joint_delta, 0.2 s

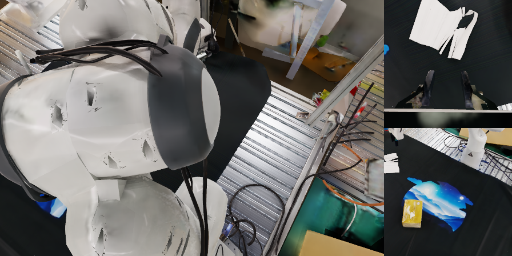R joints 11 11 -66 -136 18 140 -1, 415 287 144, -1 2 -100, 92 -38 -1, 41. Camera 12 -28 859, 33 25 -91, 55 -83 -3

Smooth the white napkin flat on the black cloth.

R492517510508510499502501
